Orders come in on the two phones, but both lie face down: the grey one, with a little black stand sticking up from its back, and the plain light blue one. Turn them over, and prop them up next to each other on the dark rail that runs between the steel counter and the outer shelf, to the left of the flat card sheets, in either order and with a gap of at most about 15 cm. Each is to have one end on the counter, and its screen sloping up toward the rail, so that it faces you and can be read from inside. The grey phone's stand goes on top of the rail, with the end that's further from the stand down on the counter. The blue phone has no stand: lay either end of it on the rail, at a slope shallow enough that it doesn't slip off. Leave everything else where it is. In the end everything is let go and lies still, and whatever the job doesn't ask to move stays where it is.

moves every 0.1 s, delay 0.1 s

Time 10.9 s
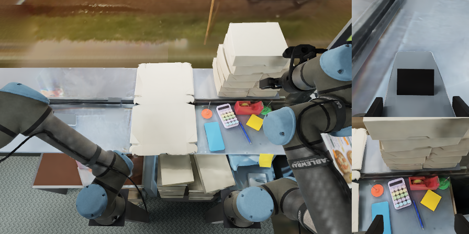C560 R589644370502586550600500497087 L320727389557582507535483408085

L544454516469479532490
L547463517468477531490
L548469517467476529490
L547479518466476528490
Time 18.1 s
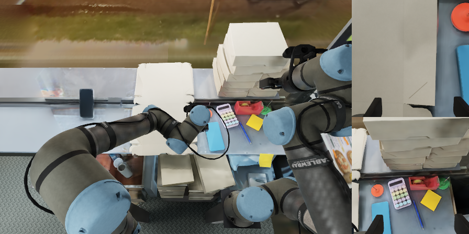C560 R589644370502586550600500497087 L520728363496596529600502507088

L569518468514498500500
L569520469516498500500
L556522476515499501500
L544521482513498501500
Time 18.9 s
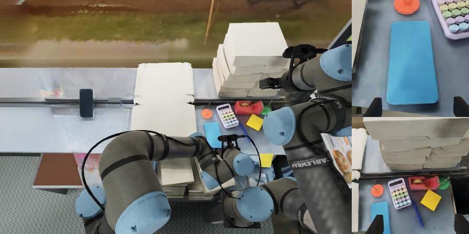C560 R589644370502586550600500497087 L553740348494582556599500511088

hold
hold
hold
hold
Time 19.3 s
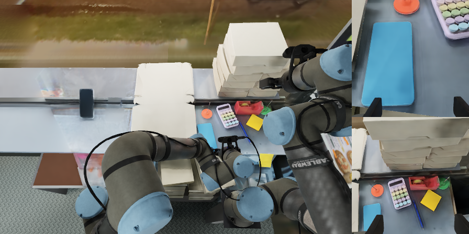C560 R589644370502586550600500497087 L554740348494582557599500511088

L491497497
L482494494
L474494493
L473497495
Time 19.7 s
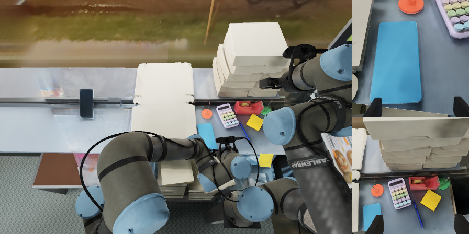C560 R589644370502586550600500497087 L550739347494582557599500511088

L480501499
L487502501
L496502502
L498501501
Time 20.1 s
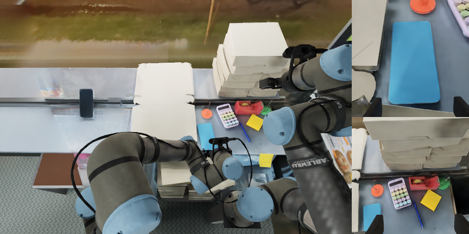C560 R589644370502586550600500497087 L543740346494582557599500511088

hold
hold
L500507501
L500515500
L500523500
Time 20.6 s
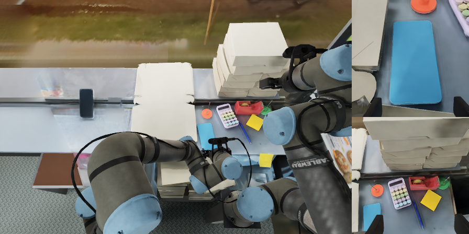C560 R589644370502586550600500497087 L543741346494582557599500511088

L500524499
L499521505
L498517512
L497511515
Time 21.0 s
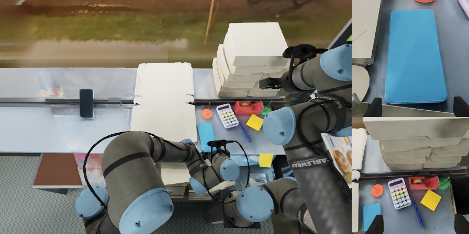C560 R589644370502586550600500497087 L543749347494582557599500511088

L497508514
L498504511
L499504511
L499502509
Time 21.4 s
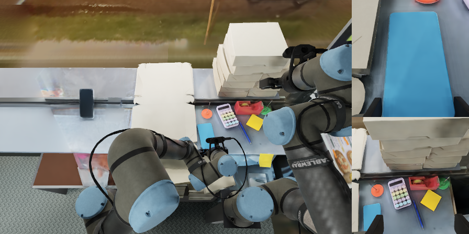C560 R589644370502586550600500497087 L542751352494582557599500511088

L499502509
L499501505
L500501502
hold
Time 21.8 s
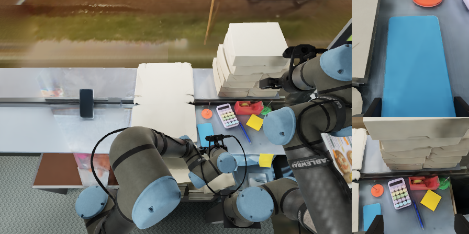C560 R589644370502586550600500497087 L542752355494582557599500511088

hold
L500501500499499500487
L500501500500499500487
L500500500500499500488
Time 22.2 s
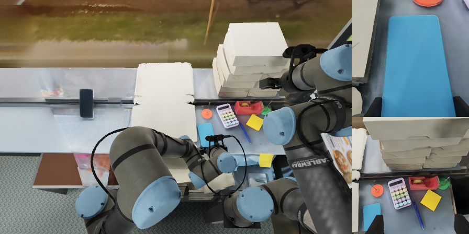C560 R589644370502586550600500497087 L542752355494582557599500511086

L500500500500500500490
L499500500500500501490
L500500500500500501490
hold
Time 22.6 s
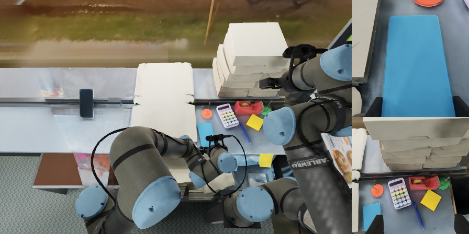C560 R589644370502586550600500497087 L542752355493582557599500512085

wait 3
L500496500
L501492500
L502477500
L504464501
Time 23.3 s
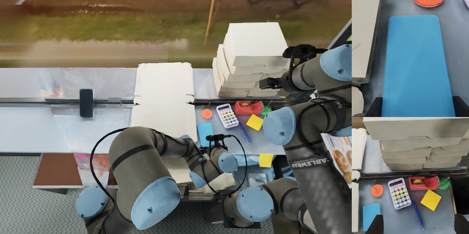C560 R589644370502586550600500497087 L542751355492582557599501512085

L500442502
L496430502
L484422503
L476425504499500499490
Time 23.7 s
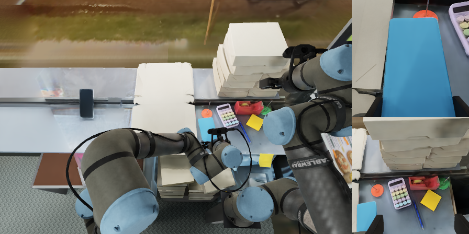C560 R589644370502586550600500497087 L541731355492582557599501512085

L462432505496500499490
L455438504493501499490
L444447504488501499490
L439452504485501499490
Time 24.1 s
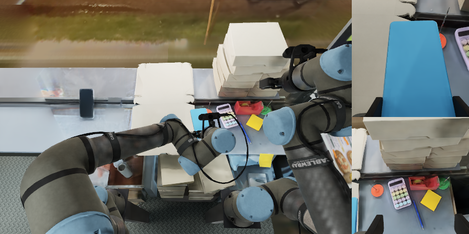C560 R589644370502586550600500497087 L527707357493585552599501511085

L433460505482501498490
L431465505481501498490
L428472506479501498490
L427476505478501499490
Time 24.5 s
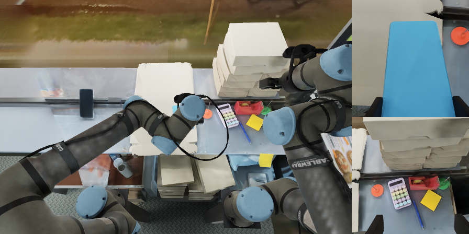C560 R589644370502586550600500497087 L503693359495595530600502510085

L426482505477501498490
L425485505476502498490
L424490506474502498490
L424493506474502498490
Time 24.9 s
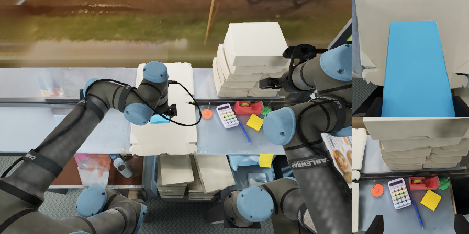C560 R589644370502586550600500497087 L476688361496600501600504507085

L424498506473501498490
L423501505472501498490
L423506505471502498490
L424510505471502498490
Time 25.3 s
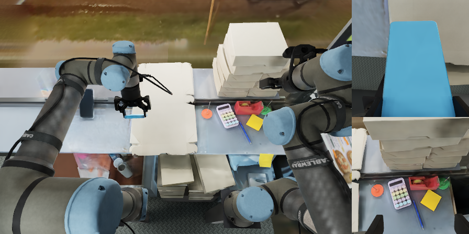C560 R589644370502586550600500497087 L449687363498594466600504504085

L426515506470502498490
L426518506469502499490
L429526507468502498490
L431531506468502498490
